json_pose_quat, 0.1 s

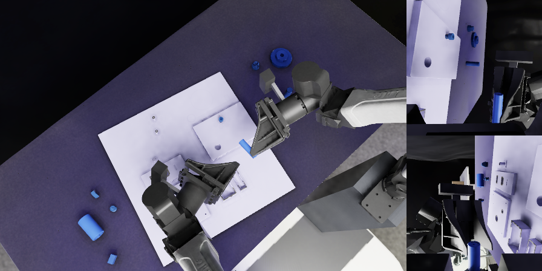R 296 -20 132, 24 95 -20, -1 -20 -98, 11. L 303 43 112, 23 -94 -25, 7 -24 97, 43. Camera 236 198 880, 22 -20 -95, -68 -73 0
{"right": {"position": [0.296, -0.020, 0.132], "rotation": [0.627, -0.770, 0.081, -0.090], "gripper": 0.011}, "left": {"position": [0.303, 0.043, 0.112], "rotation": [0.607, 0.786, 0.097, 0.068], "gripper": 0.043}}

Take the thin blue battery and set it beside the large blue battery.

{"right": {"position": [0.295, -0.017, 0.141], "rotation": [0.638, -0.762, 0.072, -0.081], "gripper": 0.000}, "left": {"position": [0.313, 0.039, 0.149], "rotation": [0.636, 0.760, 0.085, 0.100]}}
